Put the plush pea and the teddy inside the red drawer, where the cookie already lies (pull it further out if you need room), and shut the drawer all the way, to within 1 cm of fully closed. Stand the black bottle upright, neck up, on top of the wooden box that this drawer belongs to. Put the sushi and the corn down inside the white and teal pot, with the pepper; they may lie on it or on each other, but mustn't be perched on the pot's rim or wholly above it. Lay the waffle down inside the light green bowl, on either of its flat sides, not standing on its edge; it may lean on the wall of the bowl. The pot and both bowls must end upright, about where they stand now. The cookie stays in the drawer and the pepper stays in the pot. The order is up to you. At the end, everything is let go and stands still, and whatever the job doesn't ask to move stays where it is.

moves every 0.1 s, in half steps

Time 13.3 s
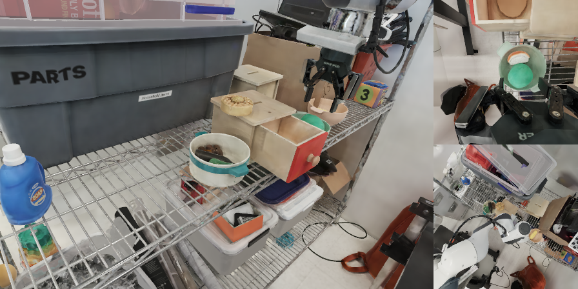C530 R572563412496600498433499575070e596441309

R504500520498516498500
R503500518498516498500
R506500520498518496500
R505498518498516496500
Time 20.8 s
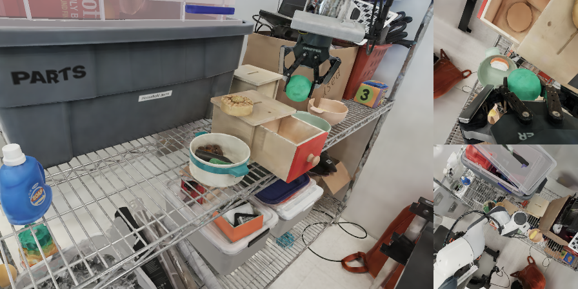C530 R555555412494600503403493524056e596439307

R479468441506444496490
R483470439508444495490
R485472435508442495490
R491474431508442495490
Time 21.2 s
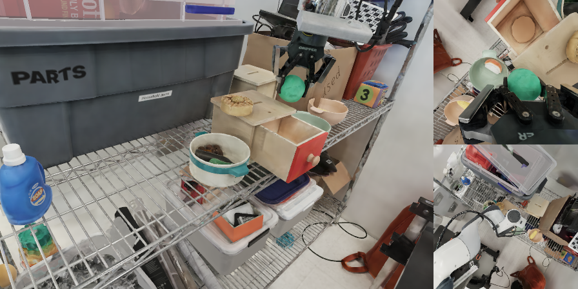C530 R550554405493600504400493495056e596434304

R492474426508442493490
R498476422508444493490
R502476418508444493490
R505480413508444495490
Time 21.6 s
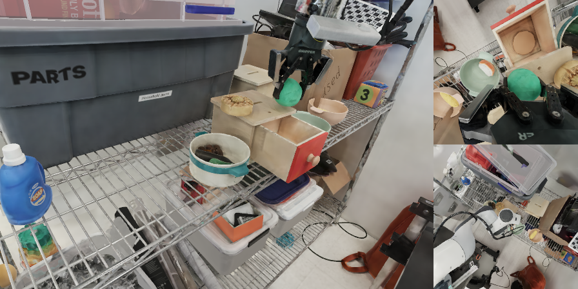C530 R546554397492600506406494467056e597429301

R511480409510444495490
R517482406510444495490
R521484404510444493490
R524482416508454493490
